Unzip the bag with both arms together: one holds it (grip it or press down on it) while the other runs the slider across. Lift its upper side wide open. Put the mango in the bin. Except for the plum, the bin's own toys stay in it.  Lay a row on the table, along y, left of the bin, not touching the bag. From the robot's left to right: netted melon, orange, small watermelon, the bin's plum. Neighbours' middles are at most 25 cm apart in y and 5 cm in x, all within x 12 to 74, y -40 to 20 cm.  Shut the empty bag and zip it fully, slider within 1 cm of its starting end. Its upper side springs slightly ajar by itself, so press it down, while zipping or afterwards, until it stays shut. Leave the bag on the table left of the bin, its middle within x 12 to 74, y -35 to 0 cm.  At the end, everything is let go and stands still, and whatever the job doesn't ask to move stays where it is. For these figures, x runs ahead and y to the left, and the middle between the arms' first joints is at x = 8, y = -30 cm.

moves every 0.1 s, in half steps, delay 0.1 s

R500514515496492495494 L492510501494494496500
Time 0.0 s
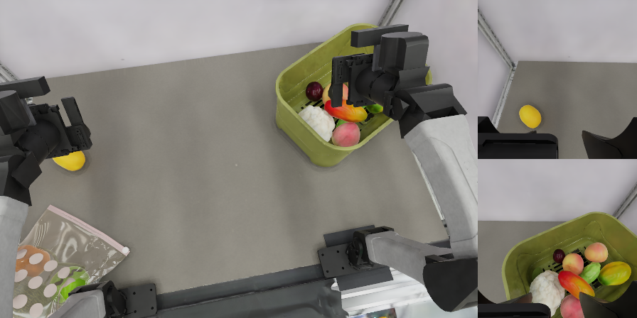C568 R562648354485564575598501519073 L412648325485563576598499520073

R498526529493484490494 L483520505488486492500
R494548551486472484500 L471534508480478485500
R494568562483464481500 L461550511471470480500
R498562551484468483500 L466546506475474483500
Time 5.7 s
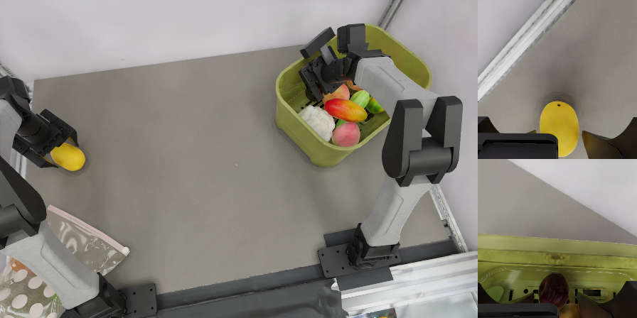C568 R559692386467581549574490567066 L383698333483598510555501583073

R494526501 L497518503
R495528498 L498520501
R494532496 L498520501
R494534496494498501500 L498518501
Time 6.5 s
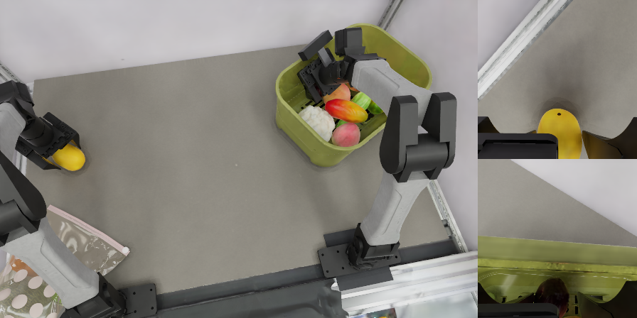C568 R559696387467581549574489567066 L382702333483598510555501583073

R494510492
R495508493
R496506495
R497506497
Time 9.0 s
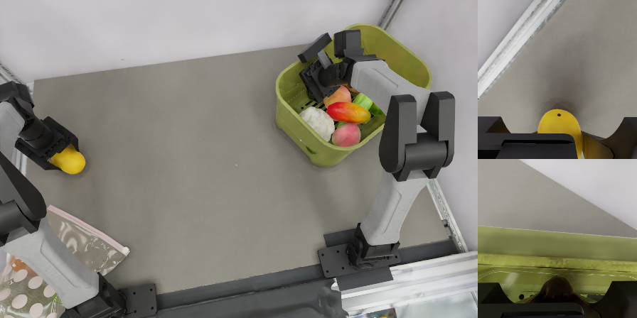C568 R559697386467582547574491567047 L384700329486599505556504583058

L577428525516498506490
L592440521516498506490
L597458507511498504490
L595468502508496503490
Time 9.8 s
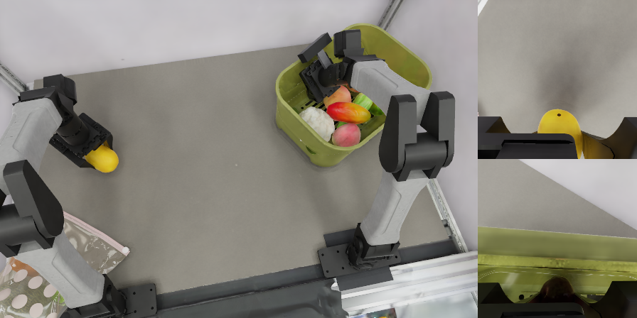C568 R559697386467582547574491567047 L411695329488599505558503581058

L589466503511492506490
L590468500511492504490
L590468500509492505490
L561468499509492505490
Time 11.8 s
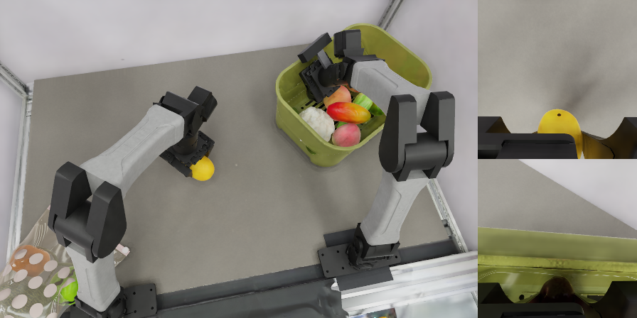C568 R559697386467581547574491567047 L474694323483598507558504582058

L533510511507496501490
L525508511507498501490
L518506512509498500490
L514506511509498500490
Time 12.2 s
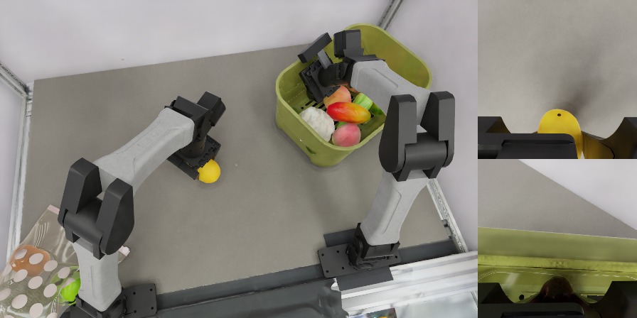C568 R559697386467581547574491567047 L478697324483598507556504583058

L509510505505500502490
L505516498
L505518498
L505518496
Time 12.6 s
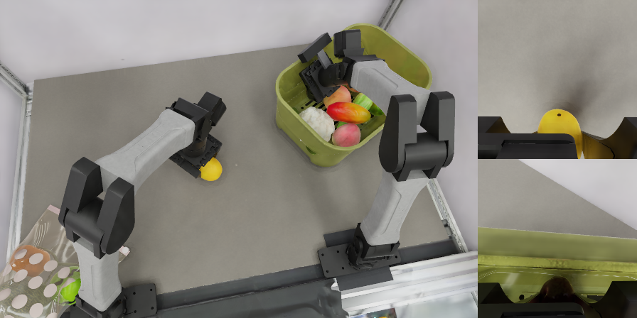C568 R559697386467581547574491567047 L478699325484598509556501583058

L505512496
L505506496
L505502498
L506500499
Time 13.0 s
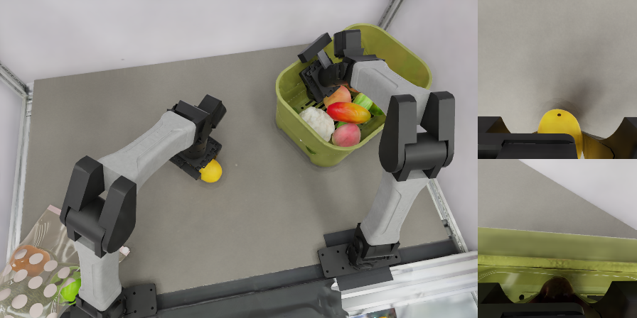C568 R559697386467581547574491567047 L478701325484598509556502583058

L506500499
L506500499
L506500499
L504498500
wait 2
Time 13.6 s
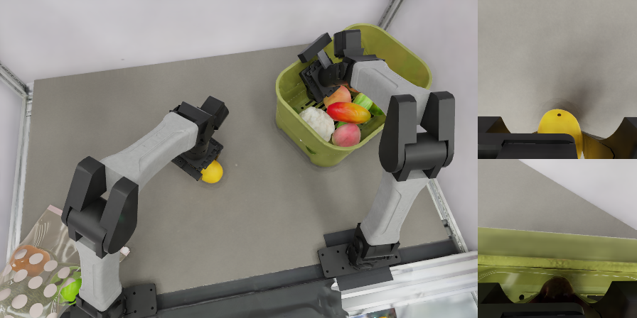C568 R559697386467581547574491567047 L479701325483598510556502583058

hold
R496480495 L503496501500500500515
R490462491 L503496501500500500515
R485432487 L505478498500500500514
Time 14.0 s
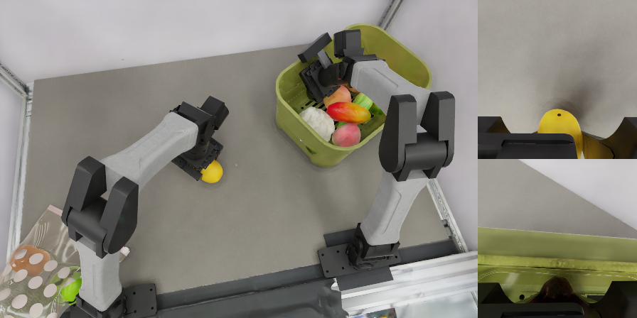C568 R559697386467582547574492567047 L479701325482598510556502583065

R476404484 L508460499
R465376480513500501490 L505428502502504499500
R459354481522502501490 L499402507505510496500
R458356475528504499490 L481406513504520494500
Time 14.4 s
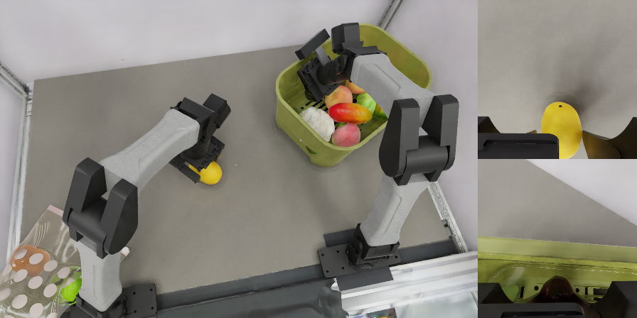C568 R556690382466584542572495569047 L479696323480598506556506582072

R462372469528506499490 L463416516504528494500
R464390459526506499490 L450420515503534492500
R484432463517508499490 L458434514503526492500
R485446456513508499490 L458436510505528491500
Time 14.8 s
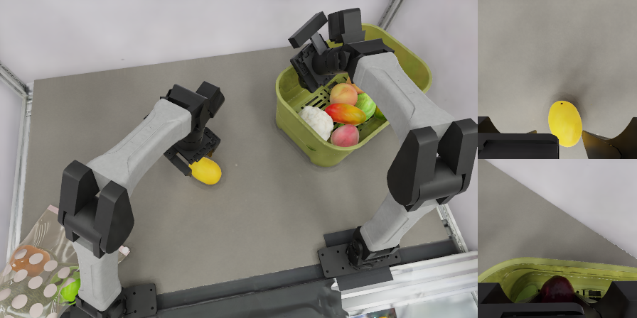C568 R547671379463576553571486569047 L474689324480598506565508575072

R482450453512508497490 L456438504502532490500
R471436445514506498490 L444434501500536491500
R481444456513506501490 L455440502502528490500
R482442455512508503490 L453444497503530492500
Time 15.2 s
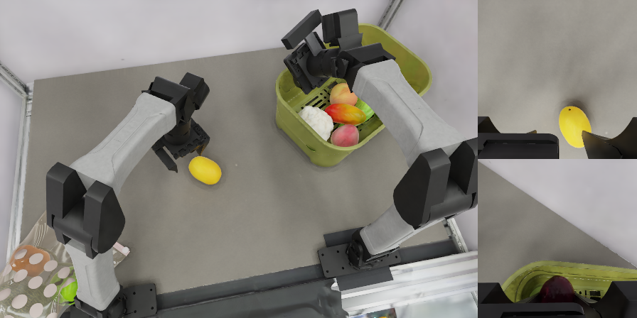C568 R541661373463571559571481568047 L466685324482598506576510565072

R479446452511508504490 L449446489502534490500
R467442445509506505490 L435448483500536491500
R477454453506506504490 L445458480501528493500
R470460461502508510490 L441468469499532494500
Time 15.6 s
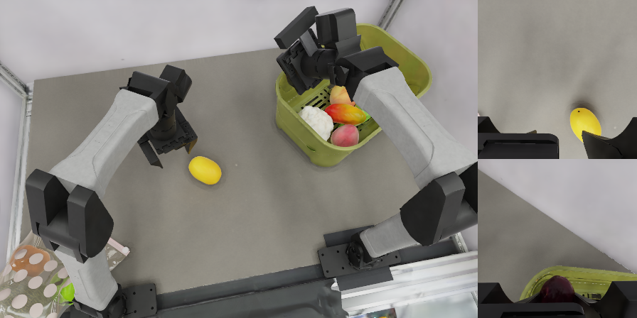C568 R536654369461568562571480567047 L459680324485599508583509555072

R457466467500508515490 L431476458496536495500
R442462467499506518490 L424474457498538495500
R437480475496506515490 L420476457499538494500
R437500486494508511490 L423480453499540494500
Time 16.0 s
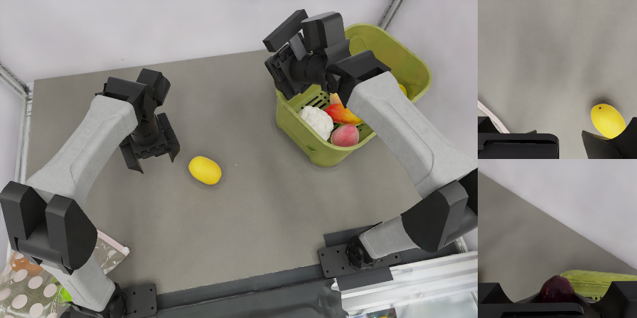C568 R527653364457567560572486568047 L449679318486599506590510542072

R436528493490510507490 L423484449499542494500
R458532499492510501490 L446486462501532493500
R461536500491510500490 L452486460501534493500
R459534505494510501490 L452490456501534493500
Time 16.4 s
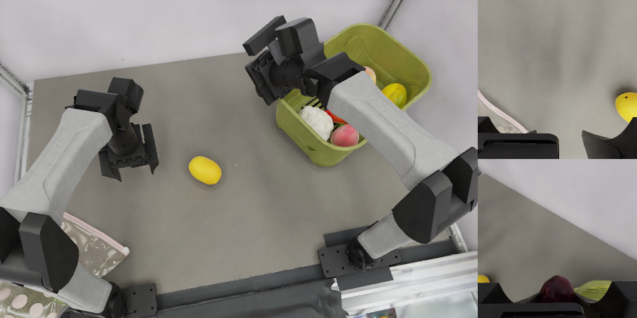C568 R518658362456570556573492568047 L438679312488599505596510527072

R446544506493508499490 L441494445499538492500
R461532502495506498490 L455490463501530493500
R462534504495506498490 L461494460501532493500
R458532508496508500490 L460498454501534493500
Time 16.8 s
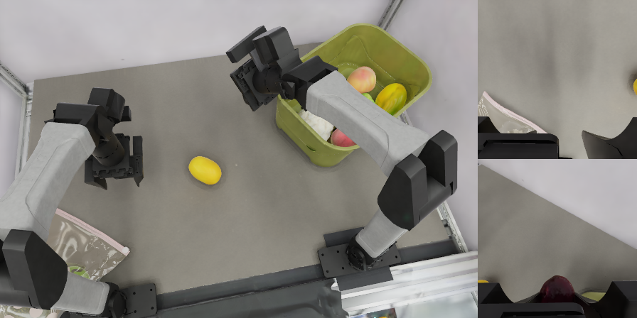C568 R510666362457574552573495568047 L431679306490599504599509513072

R445544509495506498490 L453500442499536494500
R461536502495506498490 L465496461501528493500
R461536502495506498490 L470498461501530493500
R458534508495508498490 L468504453501534493500
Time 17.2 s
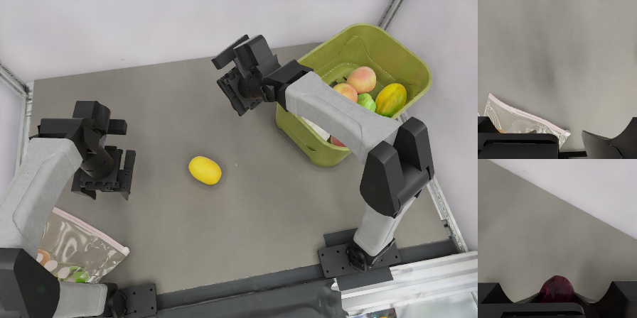C568 R503675362458577548573497568047 L425680299493600503600508499072

R443544510495506498490 L463506440499536492500
R458536503497506497490 L473502459501528493500
R462540504497506497490 L474504457501532493500
R459540507497506497490 L470510446501536493500
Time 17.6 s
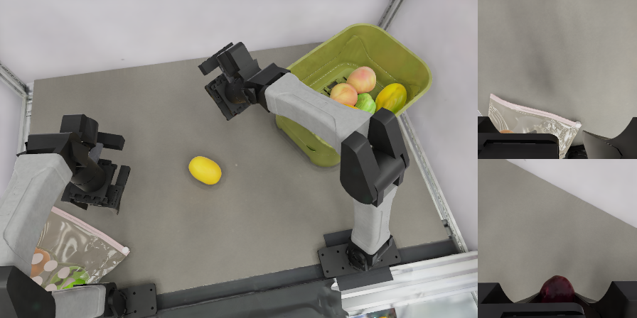C568 R495684363460581544574499568047 L420682291495600500598505483072

R458540510497506497490 L468510442501536493500
R465546505497506497490 L467510445501538493500
R474540505 L471510449501538493500
R481530506500506500490 L473510453501536493500
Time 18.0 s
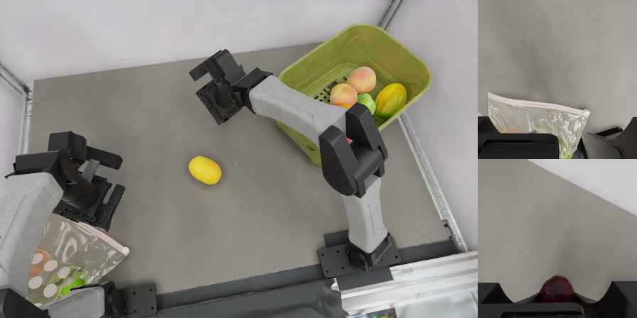C568 R490692364462583541574500567047 L415684282497600498595502470072

R484520507 L479508461501532493500
R487508506 L486506473502524495500
R489508505 L495502483502516495500
R491510504 L500500489504508494500
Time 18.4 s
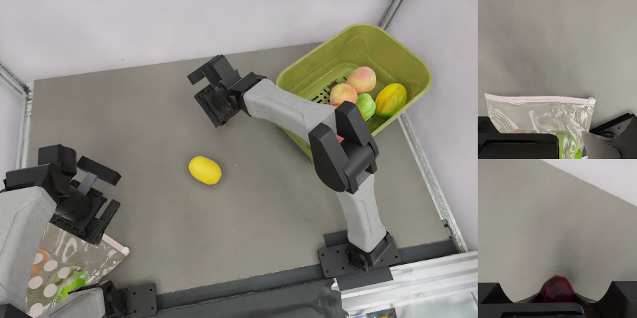C568 R488696364462583541575501567047 L412686277498600497591500458072

R493514503 L500500491505504496500
R497522499 L501498493505502496500
R498524496 L502498490
R502526495 L502498495
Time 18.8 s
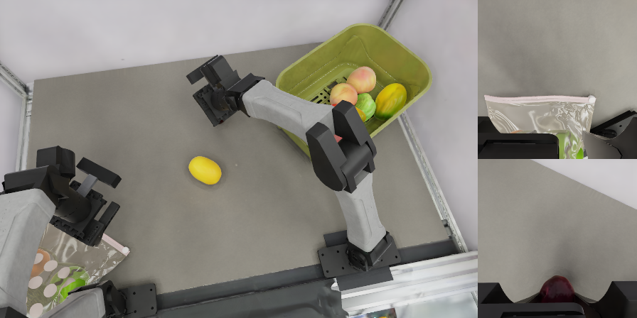C568 R487697366461582542575501566047 L411686277499600498590500456072

R504528494 L503500497
R505526491498502495490
R508526488498502495490
R508522488498502495490
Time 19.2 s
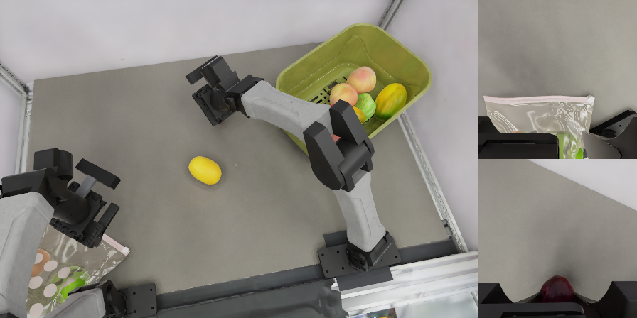C568 R486699367460581543575501566047 L412686276500600499589499455072

R508518488498502495490
R510518487498502495490
R508518488498502495490
R508518488498502495490
